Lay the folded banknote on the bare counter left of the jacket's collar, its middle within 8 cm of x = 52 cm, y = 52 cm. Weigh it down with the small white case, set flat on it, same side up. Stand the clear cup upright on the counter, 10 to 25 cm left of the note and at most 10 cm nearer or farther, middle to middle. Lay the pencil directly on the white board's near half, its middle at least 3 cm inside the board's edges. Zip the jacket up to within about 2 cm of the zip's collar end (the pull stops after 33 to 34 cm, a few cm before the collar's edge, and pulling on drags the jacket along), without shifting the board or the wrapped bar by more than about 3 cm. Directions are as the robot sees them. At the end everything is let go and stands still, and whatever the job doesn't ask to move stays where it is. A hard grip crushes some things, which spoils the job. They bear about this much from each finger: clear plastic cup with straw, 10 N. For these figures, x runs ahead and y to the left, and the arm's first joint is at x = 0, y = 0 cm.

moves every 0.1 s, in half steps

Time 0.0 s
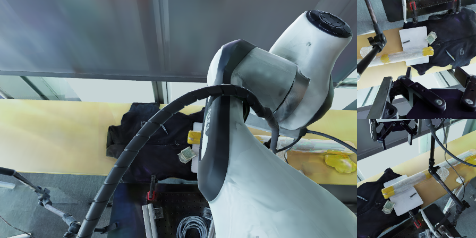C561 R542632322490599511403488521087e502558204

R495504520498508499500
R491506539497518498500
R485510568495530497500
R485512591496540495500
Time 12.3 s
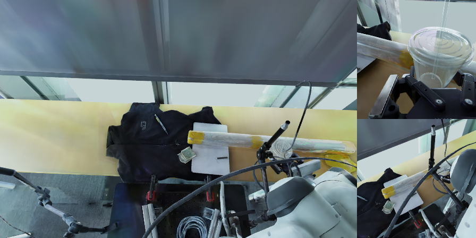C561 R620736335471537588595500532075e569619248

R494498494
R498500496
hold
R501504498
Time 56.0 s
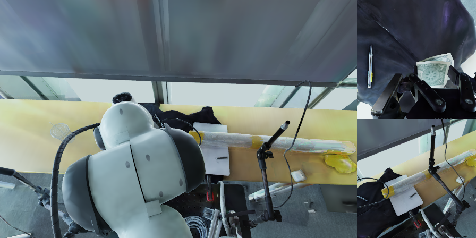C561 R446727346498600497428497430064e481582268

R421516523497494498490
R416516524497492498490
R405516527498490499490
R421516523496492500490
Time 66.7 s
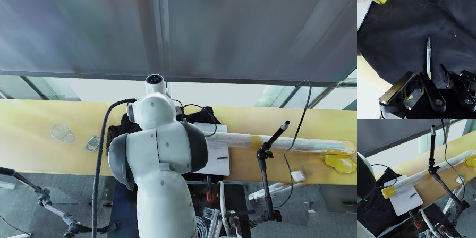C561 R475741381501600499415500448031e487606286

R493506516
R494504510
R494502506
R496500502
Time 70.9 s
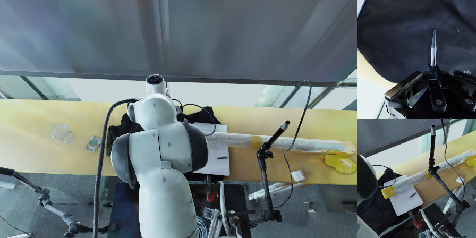C561 R473742383500600500416500446009e488609287

hold
R501504503
R500504504
R500504504
R500504504
R500504504
R500504504
R500504504
R500504504
R514490492501496498492
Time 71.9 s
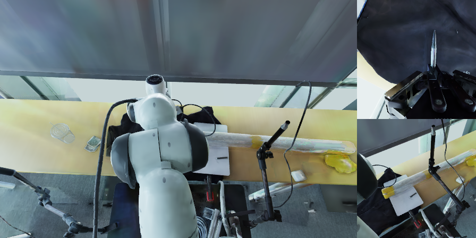C561 R474742382500600499416500446009e488608287

R528476480500494500492
R549462461500490500492
R562448446502486501492
R568438436502486501492
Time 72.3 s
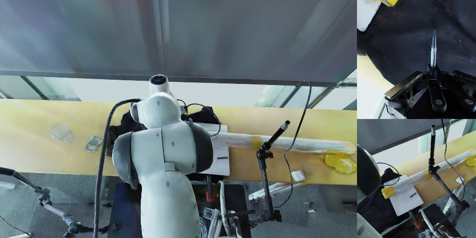C561 R480740379501600499418500443009e490604285

R567440426502484501492
R566446421502484501492
R565452418503484502492
R546464434503488502492
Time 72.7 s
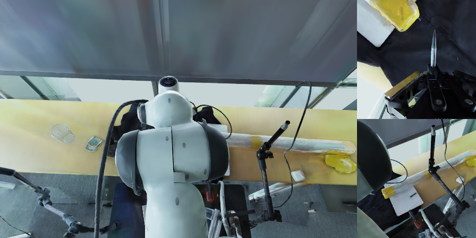C561 R490734370501600498422500437009e495594280

R549472434503488502492
R552476433503486502492
R562480427503484502492
R548482443503488502492
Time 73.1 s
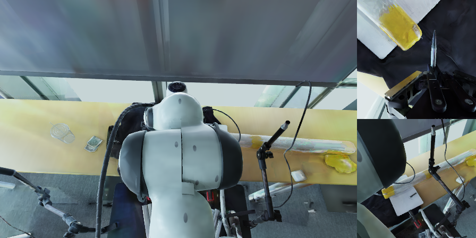C561 R498732362500600498426499433009e499588276

R551482442504488500492
R553484438504486500492
R562486432504486500492
R549486445504490500492
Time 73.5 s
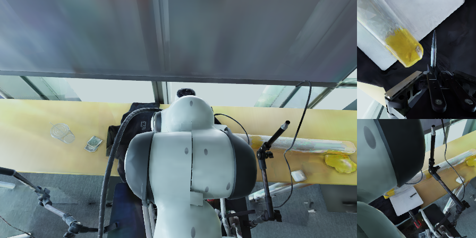C561 R507732354501600498430499429009e503584272

R553484443504488500492
R554484441504488500492
R561484434503486502492
R548484447504488500492
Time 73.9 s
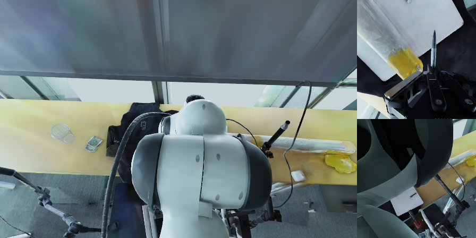C561 R515732345500600497434498425009e507581269

R552488447504488500492
R554490444506486501492
R561494436506484501492
R549492450504488500492
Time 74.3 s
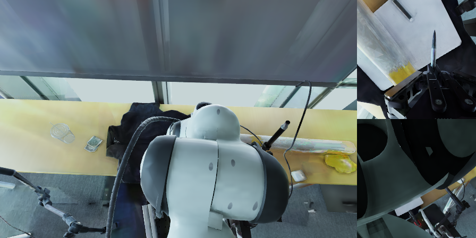C561 R523733338500600498439498421009e511579266

R549506453504492500492
R548520459504492500492
R552536456504492500492
R547552465504494500492
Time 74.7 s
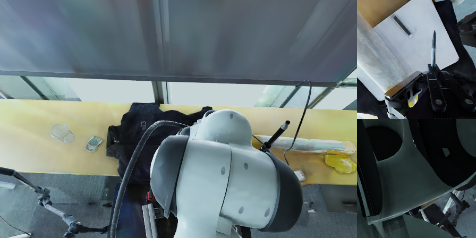C561 R531736330500600498442498419009e515579265

R539562477
R528564489
R521560496
R517544503
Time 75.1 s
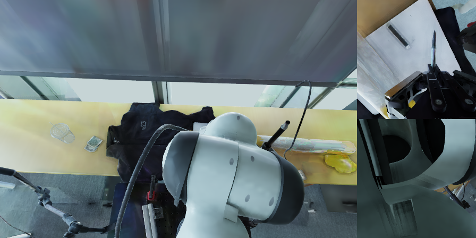C561 R533744326499600498442497418009e518583268

R517536510
R520528514
R521526515
R522526513
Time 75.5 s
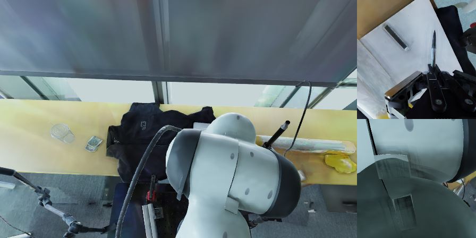C561 R534748326499600498442497418009e519586271

R521522512
R518522513
R518524513
R517520515
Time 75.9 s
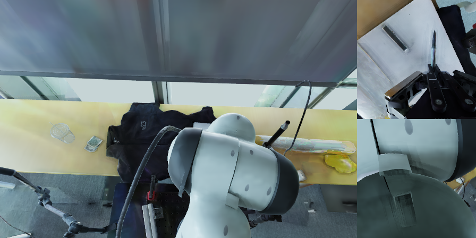C561 R534750326499600498442497418009e520588272

R518516513
R518512513
R518510513
R518508513505500496521
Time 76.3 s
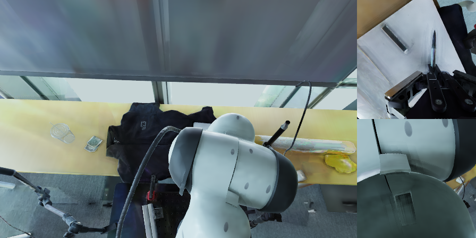C561 R534751326499600498442498418009e520589273

R518508513505500496521
R513508510504500498521
R508506507501500498512
R501504505
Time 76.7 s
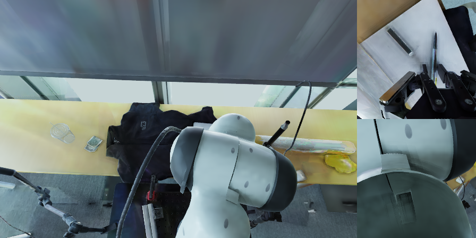C561 R536752327500600500442500418030e521590273

hold
hold
hold
hold
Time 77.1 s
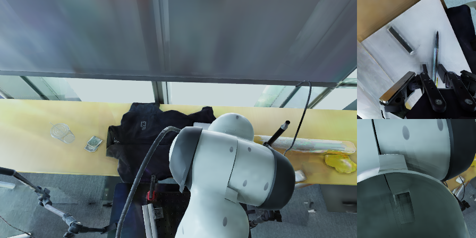C561 R536753328500600500443500418030e520590274

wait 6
R498472499499496502500
R498446499496492502500
R492402509493484503540
R485364517491476504540
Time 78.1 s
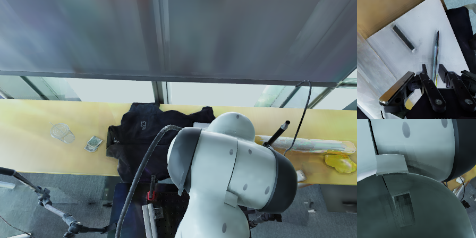C561 R536747329500600498445499416036e519587271

R482338534490472506540
R483328544490470506540
R504330544487470506535
R524338542487468506526
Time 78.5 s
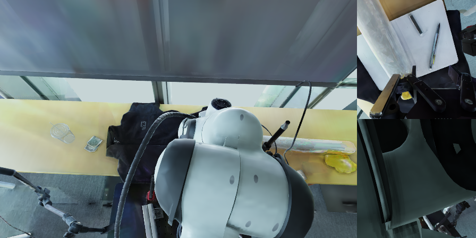C561 R534724337499600493457493410074e516576261

R546346537487468506517
R559354533487468506507
R566358530488470509500
R567358533488470509500
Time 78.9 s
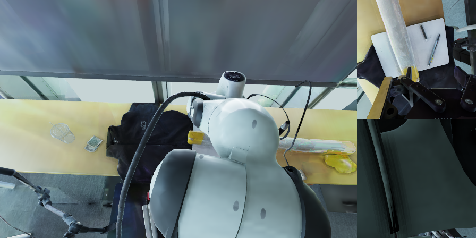C561 R543702343499599487472487405086e515572255

R566358534488470509500
R565358536488470509500
R566360537488470509500
R572362536488470509500
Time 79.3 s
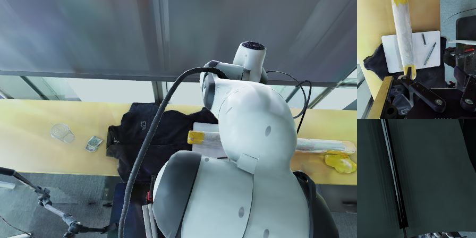C561 R552681348498598482486482403085e517572254

R582368530486468508500
R596374527486466508500
R611386517484466507500
R622394510484464507500
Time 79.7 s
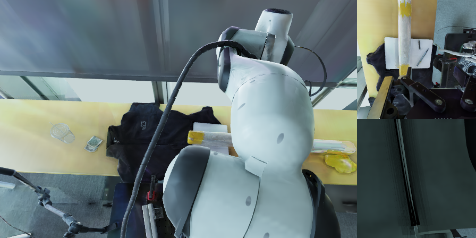C561 R564660350499597476502476403085e520574257

R632406497487468506500
R640416488490474506500
R629436479495482504500
R619452473498490503500
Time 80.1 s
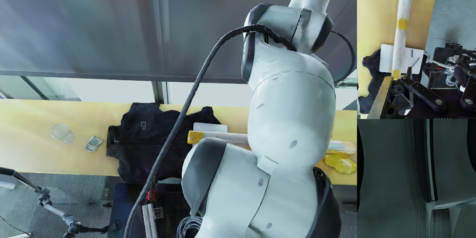C561 R582647347500596473514473405085e526579261

R606462470501494503500
R578474474
R574480470502496501500
R575484463
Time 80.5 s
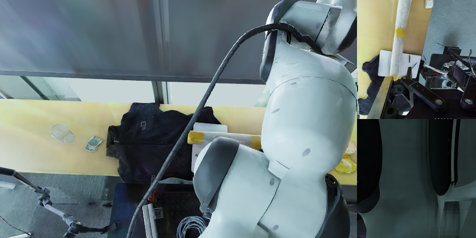C561 R593643343500597475515475404085e530581260

R585484455502498501500
R575486461
R577492457502498501500
R578496456503498502500
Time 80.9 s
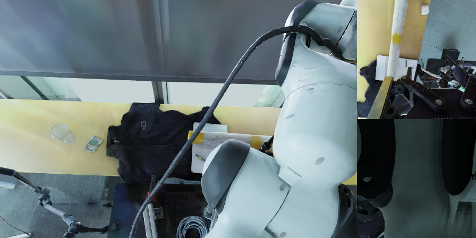C561 R603641337500597475515476404085e533581258

R584500450
R572500461504498500500
R573504460506498501500
R576506459507496500500
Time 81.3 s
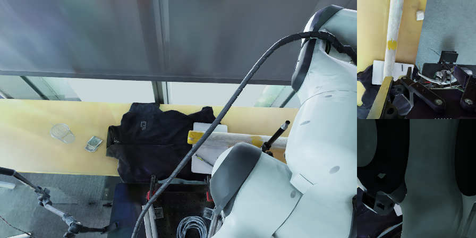C561 R613641330500597476515476404085e536581256

R581510453509496501500
R566510460506498501500
R566516456508498502500
R568522457508498502500
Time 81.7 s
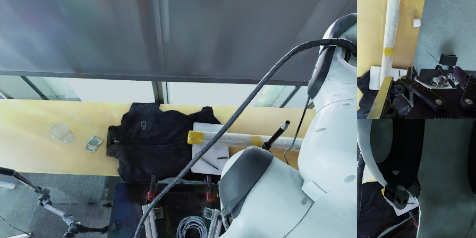C561 R624642323501598478515478404085e539582254

R574526451510498503500
R560524459509498505500
R561532457509498505500
R562538458510498503500
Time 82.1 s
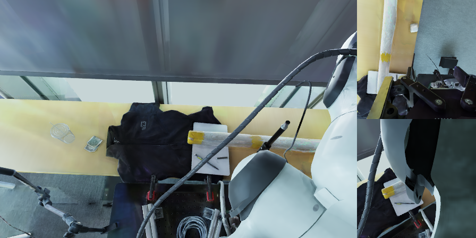C561 R633645316501598480515480403085e542583252

R571544456510498503500
R556538464510498503500
R554548465510498503500e534510474
R553556466510498503500e533512473
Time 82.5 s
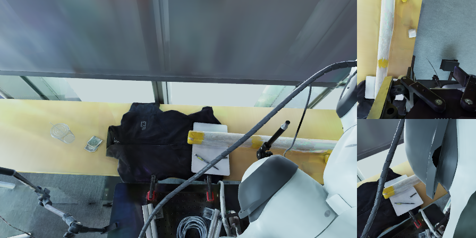C561 R642650311500599483515484402085e546584250

R556566464511498502500
R548554466506498501500
R542564472506498501500
R536572479506498501500
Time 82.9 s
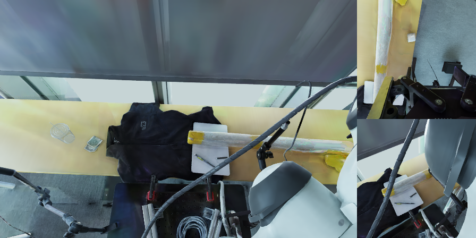C561 R649659306500599486514486402085e550587247

R535584481509498501500
R525572485508498502500
R519578488508498502500e524510475
R513582494510498503500e525510473
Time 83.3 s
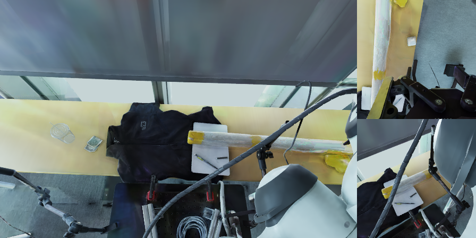C561 R653670304500599488515488402085e553589247

R513590494509498501500
R512574491507498500500
R508578495
R503580499505498499500
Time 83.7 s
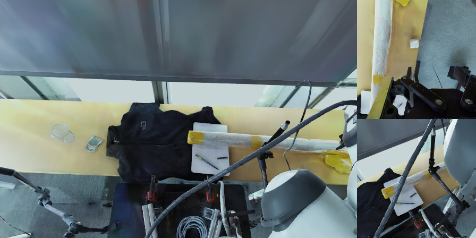C561 R654682305500600492515492401085e556591245

R501590503
R500574500
R498578499504500500500e526518480
R500580500e527522479
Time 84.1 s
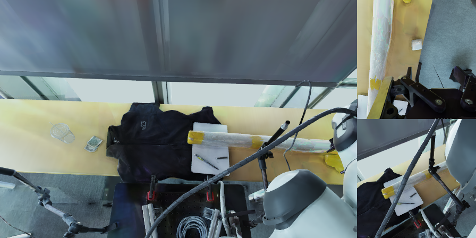C561 R653694306500600493517493402085e558594246

R500590500507502500500
R503574499505504499500
R502578501505504499500
R500580504505504499500
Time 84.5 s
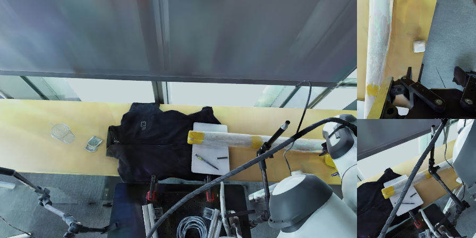C561 R653706307499600495517495402085e561598245

R498588508505504499500
R500572504505504499500
R501578503505504499500e527536486
R501580503505504499500e531540483
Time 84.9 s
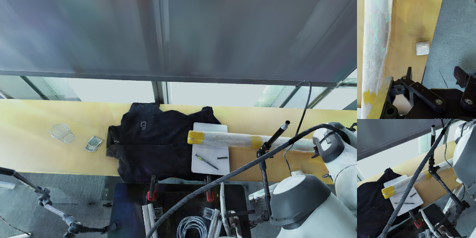C561 R652718308500600497517497401085e564603245

R501590503507504500500
R502574501505504499500
R503576502
R505572503
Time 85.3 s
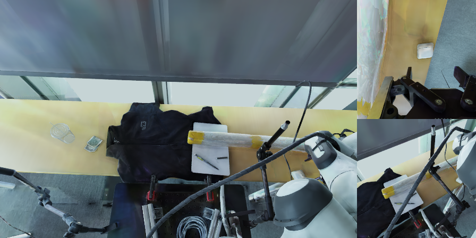C561 R651730308499600498517499401085e567609245

R506568506
R509564505
R513550505e520546493
R516542505e520542491
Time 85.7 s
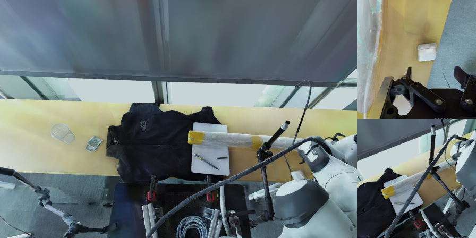C561 R650739308499600498517498401085e569614246

R515532506
R516528505505504499500
R516524505504504500500
R517522503
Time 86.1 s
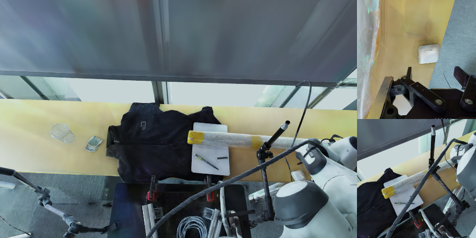C561 R650743308499600498517499401085e570617245

R516522505
R514522504
R512520503
R512514503
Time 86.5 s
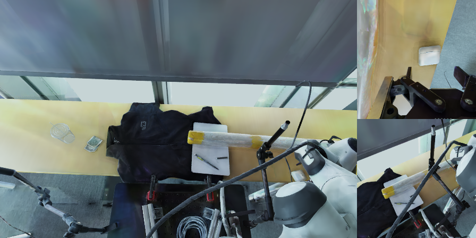C561 R651746308499600499516499401085e570620246

R514508504
R514504504
R514502504
R512502503
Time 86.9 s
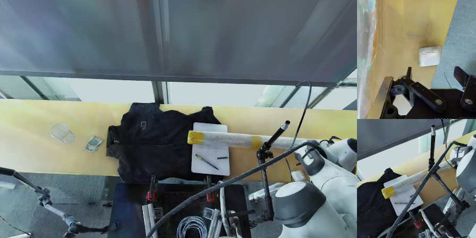C561 R651746308499600499516499401085e571621246

R512502503
R511502502
R507502500
R504502500
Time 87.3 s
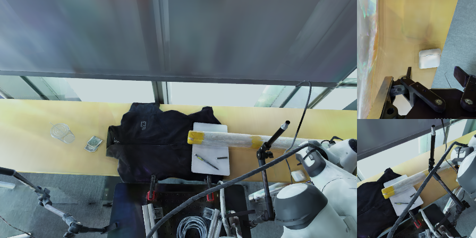C561 R652747308499600500516500401085e571622245

hold
hold
hold
hold
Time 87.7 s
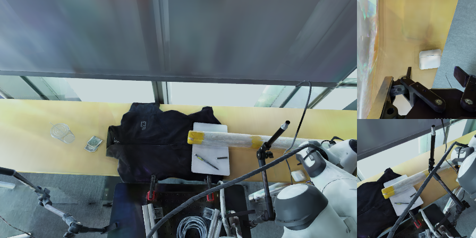C561 R652747309499600500515500401085e571622245

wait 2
R502510501498502499500
R503522502
R505536503
R505544503
R505546503
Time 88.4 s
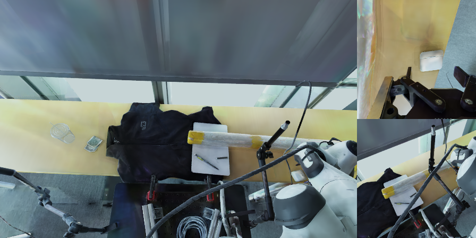C561 R652751309499600500514500401085e572625245

R508546502
R507540500
R507534500
R507526500
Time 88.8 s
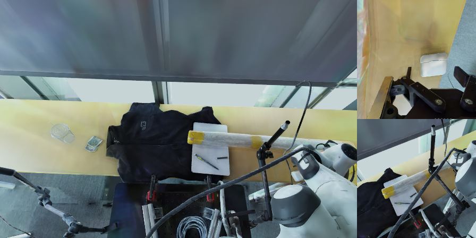C561 R652757309498600501514501401085e572630246

R505520499
R505512499
R504508498
R502504497e502504497
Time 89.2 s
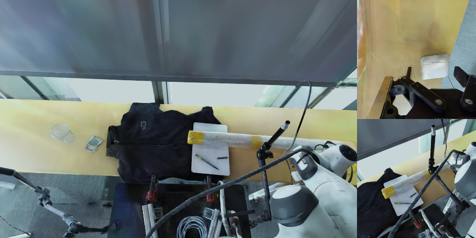C561 R652759309499600500514501401085e572631246

R502504497e503502495
R499504497499500497460
R498504499500502500460
R498502496502502501460
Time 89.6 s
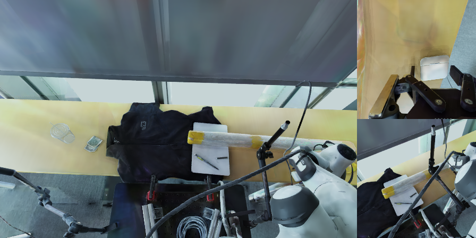C561 R652759309500600499514499401068e573632246

R497502498502500501460
R497500498502500501460
R497500498502500501460
R497478498500500500460
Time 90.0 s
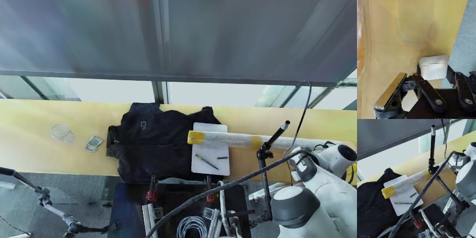C561 R653759309500600500513500401053e573631245

R497456498500498500460
R495434497
R493416496
R489428491
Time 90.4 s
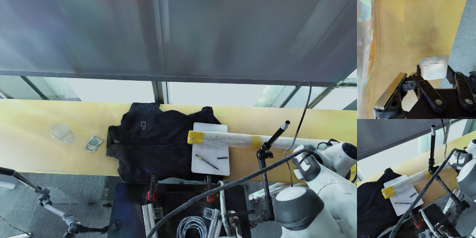C561 R654753310502600502513502401053e573629244

R483448485
R478470482494500506490
R476482481494500506490
R480486483494500506490
